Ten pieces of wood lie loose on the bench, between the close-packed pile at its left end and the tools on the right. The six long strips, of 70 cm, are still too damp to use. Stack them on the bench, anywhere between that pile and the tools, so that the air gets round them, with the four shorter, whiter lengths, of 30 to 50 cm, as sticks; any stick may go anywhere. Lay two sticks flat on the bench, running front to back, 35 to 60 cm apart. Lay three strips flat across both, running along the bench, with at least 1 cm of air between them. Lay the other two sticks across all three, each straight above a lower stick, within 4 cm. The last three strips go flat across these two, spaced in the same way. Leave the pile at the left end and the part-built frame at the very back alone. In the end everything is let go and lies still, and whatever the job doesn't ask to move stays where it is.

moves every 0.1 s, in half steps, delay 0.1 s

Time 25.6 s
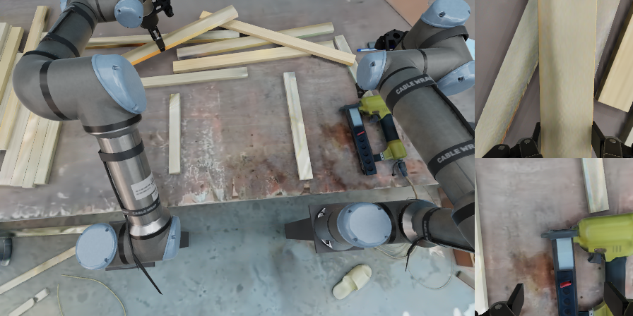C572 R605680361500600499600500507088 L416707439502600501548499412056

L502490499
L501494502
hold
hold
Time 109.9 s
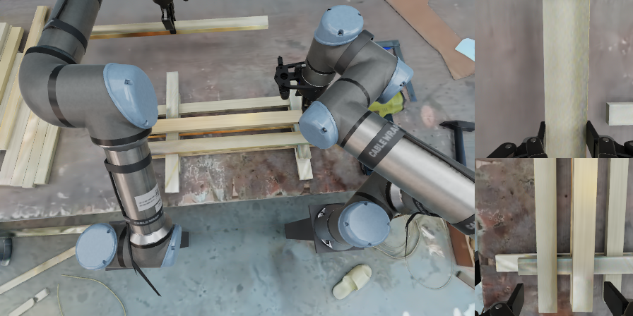C572 R544667342500600500493500600088 L437680435500600500506500400046

R506496498 L502496499
hold
L495504504
L497506505
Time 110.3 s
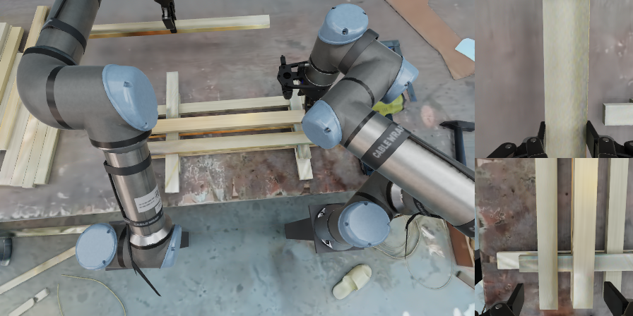C572 R545667341500600500493500600088 L438679435500600500506500400046

L497506505
L497506505
L497506503
L498504501
hold
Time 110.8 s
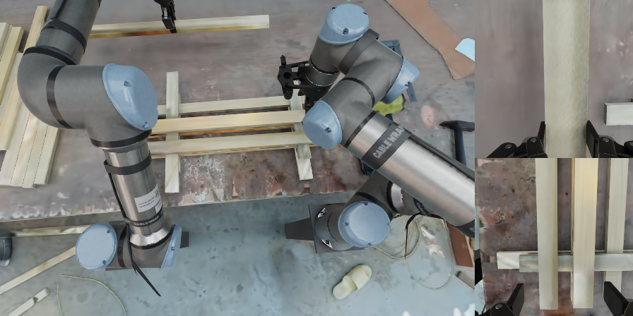C572 R545667341500600500493500600088 L437679435500600500506500400046

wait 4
L517504489
L561516464
L621536421
L684554368
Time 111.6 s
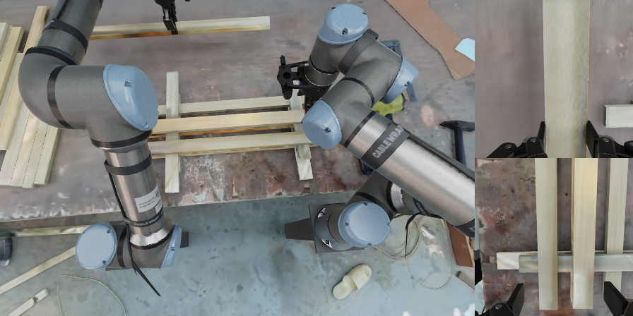C572 R544667341500600500493500600088 L440681434500600500506500400046

L661548381
L691562336500498500490
L702574294
L663562326
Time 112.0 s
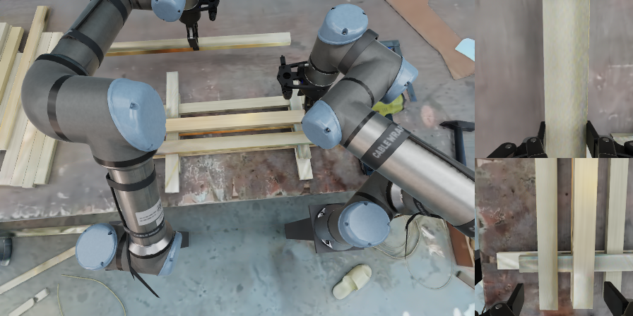C572 R544667341500600500493500600088 L463688416500600500506500400046

L666570292
L615550343
L615556320
L602554320
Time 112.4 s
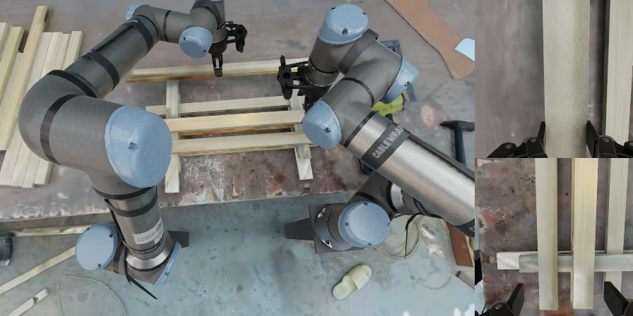C572 R544667341500600500493500600088 L482696394500600500506500400046

L584548340
L558534381
L535520426
L519510459
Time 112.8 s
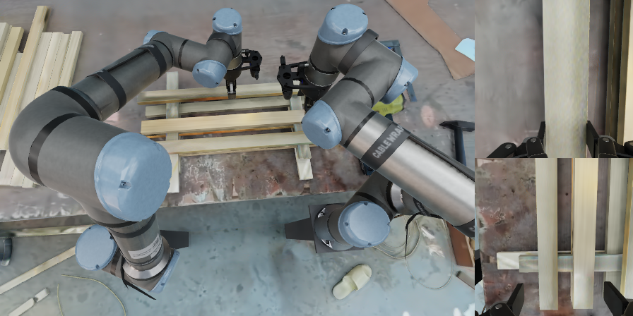C572 R544667341500600500493500600088 L490701378500600500506500400046

L509504480
L504500489
L501498494
L500498497
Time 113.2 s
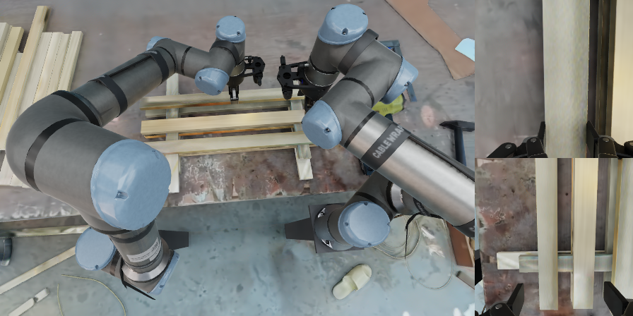C572 R544667341500600500493500600088 L492702374500600500506500400046

hold
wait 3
L500510503
L499520506
L499530506
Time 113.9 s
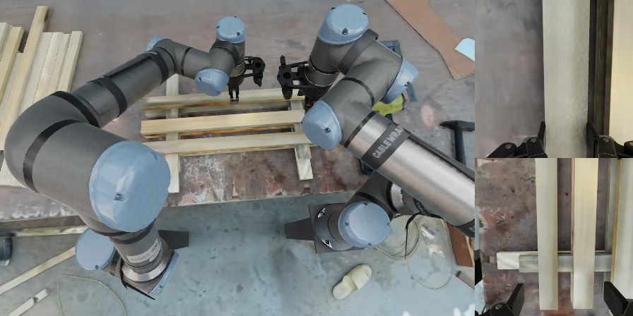C572 R544667341500600500493500600088 L492702374500600500506500400046

L500540503
L498540501
L498536501
L498528501
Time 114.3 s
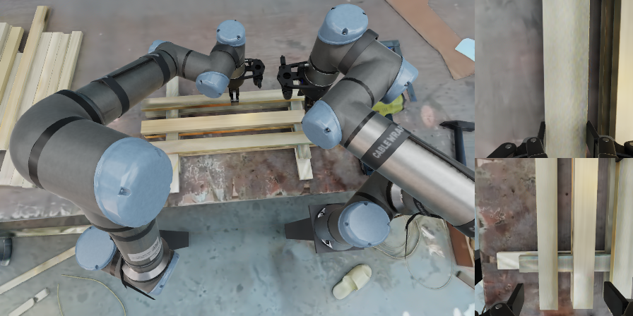C572 R544667341500600500493500600088 L492705374500600500506500400046

L497522500
L499516498500498500517
L499512498500498500517
L499510498500498500517
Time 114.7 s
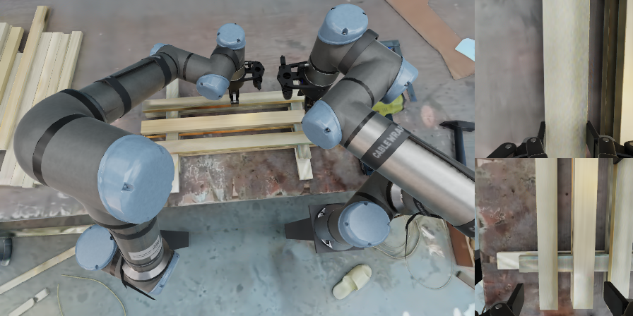C572 R544667341500600500493500600088 L492708374500600500507500400046

L500508500498498501517
L500486500498500501515
L499462498
L476430499500500500524
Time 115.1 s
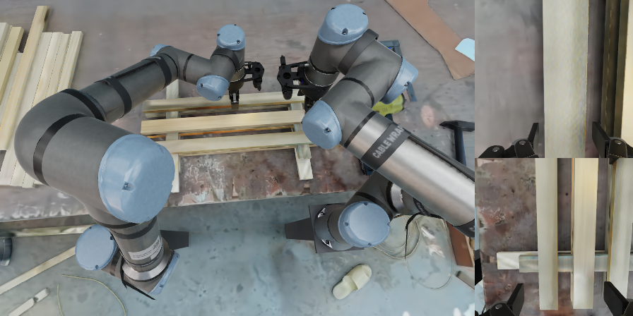C572 R544667341500600500493500600088 L492708374499600500507500400063

L456402497500500500524
L425388496500500500524
L404384495500500500524
L387386493500500500511
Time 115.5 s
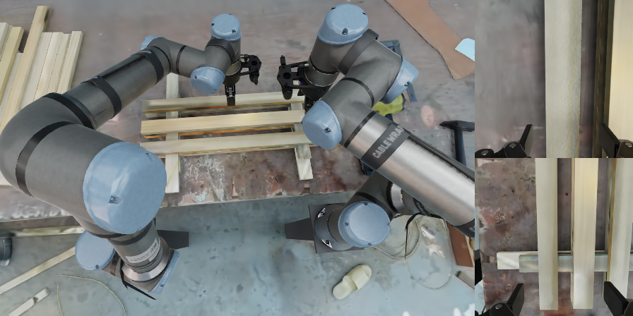C572 R544667341500600500493500600088 L488698374499600500507500400081

L379388490
L373390489
L372392488
L403418491
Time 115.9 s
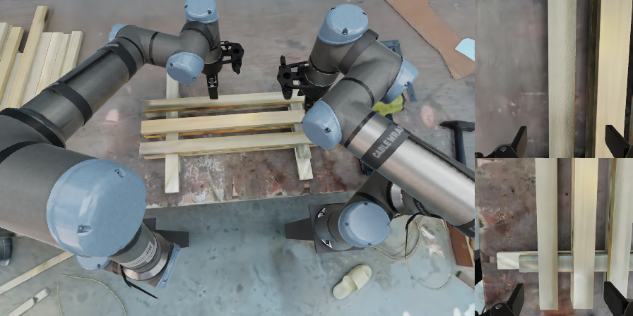C572 R544667341500600500493500600088 L472683373499600500508500400087

L433444493
L462468494
L480482498
L490490498
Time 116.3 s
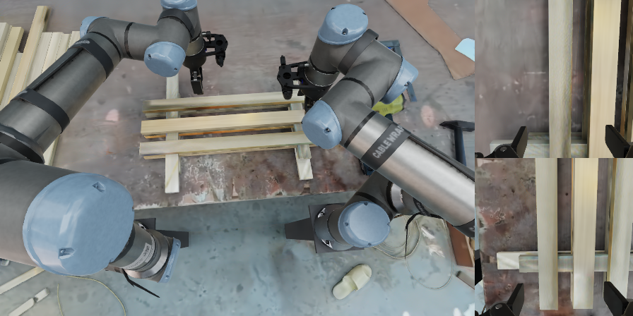C572 R544667341500600500493500600088 L464677372499600500508500400087

L494494499
L497496500
hold
hold
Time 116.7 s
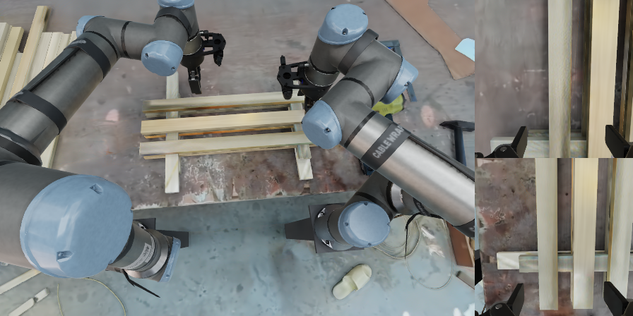C572 R544667341500600500493500600088 L463676372499600500507500400087

hold
hold
hold
hold
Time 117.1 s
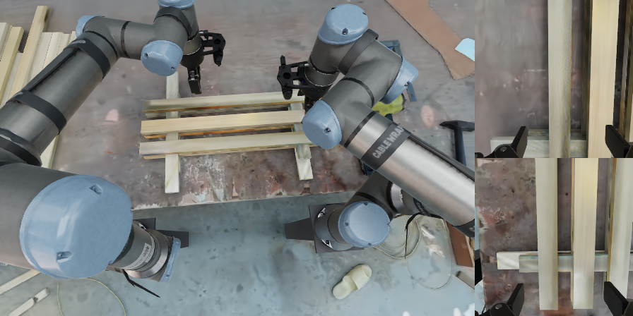C572 R544667341500600500493500600088 L463676372499600500507500400087

hold
hold
hold
hold
